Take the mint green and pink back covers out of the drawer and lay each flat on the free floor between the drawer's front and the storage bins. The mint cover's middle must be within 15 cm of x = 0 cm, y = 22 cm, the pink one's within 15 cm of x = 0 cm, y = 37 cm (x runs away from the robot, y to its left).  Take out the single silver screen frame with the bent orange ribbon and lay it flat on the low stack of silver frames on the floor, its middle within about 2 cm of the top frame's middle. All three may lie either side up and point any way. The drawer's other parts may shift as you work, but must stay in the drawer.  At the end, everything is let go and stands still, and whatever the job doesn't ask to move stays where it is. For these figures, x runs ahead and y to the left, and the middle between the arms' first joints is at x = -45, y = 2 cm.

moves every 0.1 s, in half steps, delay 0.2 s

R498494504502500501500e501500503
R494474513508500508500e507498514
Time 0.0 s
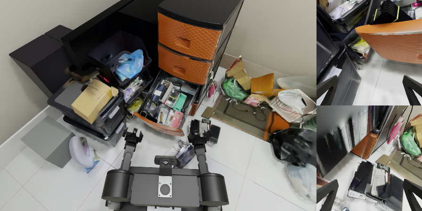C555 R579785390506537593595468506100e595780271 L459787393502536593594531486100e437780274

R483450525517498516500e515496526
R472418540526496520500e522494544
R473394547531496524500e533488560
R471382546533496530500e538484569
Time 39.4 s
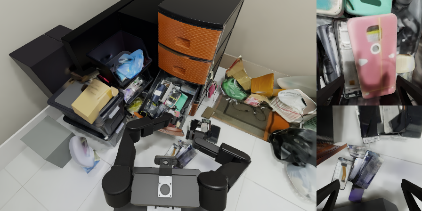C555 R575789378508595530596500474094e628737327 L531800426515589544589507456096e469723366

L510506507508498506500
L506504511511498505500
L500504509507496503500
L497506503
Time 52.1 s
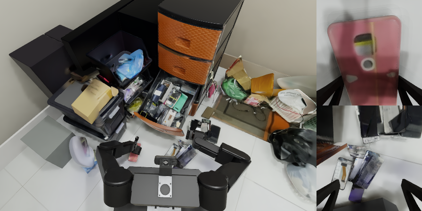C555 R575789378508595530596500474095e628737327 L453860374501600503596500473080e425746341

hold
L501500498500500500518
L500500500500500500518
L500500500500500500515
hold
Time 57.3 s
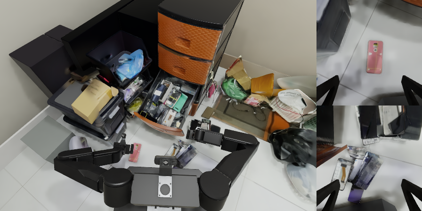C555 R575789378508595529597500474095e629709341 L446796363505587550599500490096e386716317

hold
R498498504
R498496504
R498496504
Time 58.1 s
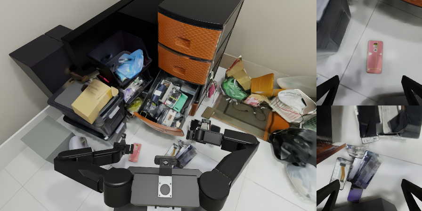C555 R576789378509595529597499474095e628707342 L446796363505587550599500490096e386716317

R484462521509490500500
R472422545517480496500
R461396566523474497491
R455400563523474497491e482446521
R458416556521478496486e481466518
R448426549520482500491
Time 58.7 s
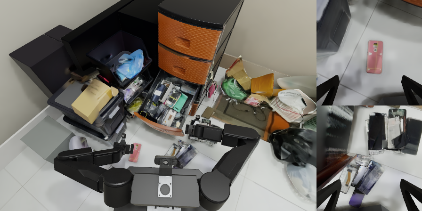C555 R570771391507590544599498488085e625697346 L446796363505587550599500490096e386716317

R442418569526484500495
R441424577524486500500
R451454568520494500500
R458470562515498500500
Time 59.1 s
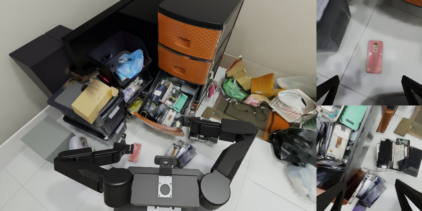C555 R559757402500582557600500500075e619691351 L446796363505587550599500490096e386716317

R457480558513498501500
R476484540511500500500
R473494538509504504500
R460504546508508506500
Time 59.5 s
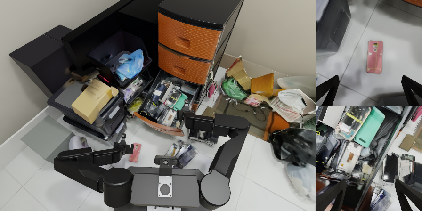C555 R551754411499578562600499502075e612689356 L446796363505587550599500490096e386716317

R442512553508510508500
R441538540504514511500
R455550537503522512500
R461558529499524513500
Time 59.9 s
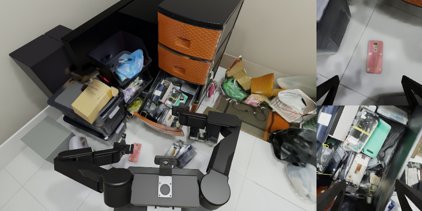C555 R541754421500573569600503497075e602695361 L446796363505587550599500490096e386716317

R462560527501526513500
R464560528502528516500
R473560521499524513500
R485566520499526508500
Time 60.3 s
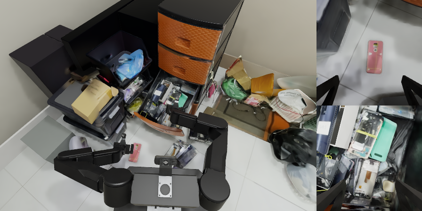C555 R532764427505571570597513481075e591710363 L446796363505587550599500490096e386716317

R493566525503530508500
R493566517501526507500
R503578508500526504500
R513576515504528502500
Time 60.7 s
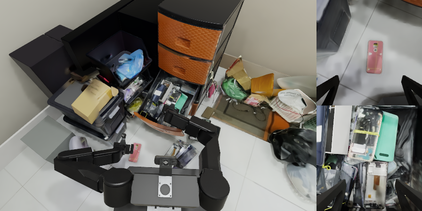C555 R529775432513569571592518465075e580723362 L446796363505587550599500490096e386716317

R515574511501526503500
R519572502500522500500
R523560501503518499500
R522558499502516501500
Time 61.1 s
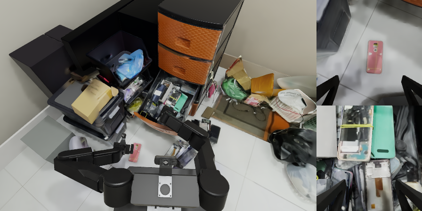C555 R530785435524565572586521453075e572733359 L446796363505587550599500490096e386716317

R519552497500514500500
R515542496500512500500e485514494
R511526496500508500500
R511518500
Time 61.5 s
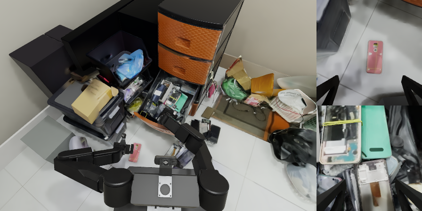C555 R532793436530563572581523447075e568738357 L446796363505587550599500490096e386716317

R508516506
R508516508
R509516508
R510510511
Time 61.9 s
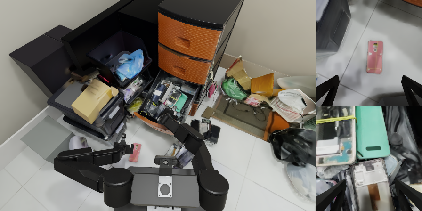C555 R533795437530563571581523445075e567738357 L446796363505587550599500490096e386716317

R510506511
R507502509
R505500504
hold
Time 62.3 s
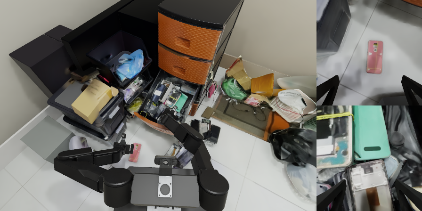C555 R534798438531564571580522445075e566737357 L446796363505587550599500490096e386716317

hold
R501496503
hold
hold
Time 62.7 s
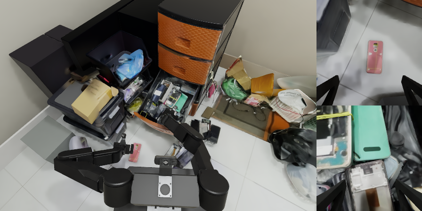C555 R535798439531564571580522445075e566737357 L446796363505587550599500490096e386716317

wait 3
R500504509
R502506516502498496500
R509504519
R514504519
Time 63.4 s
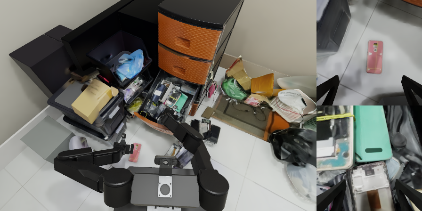C555 R534798440530563571581522446075e565737358 L446796363505587550599500490096e386716317

R522500520503502499506
R524496519505502498506
R524498519505502498509
R530498522507502499506
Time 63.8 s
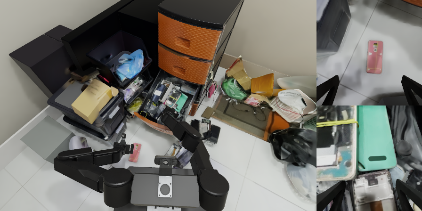C555 R536797444530561573582523447080e563734359 L446796363505587550599500490096e386716317

R532494522507502499509
R530496517504502500506
R527496514
R530496515503504497506
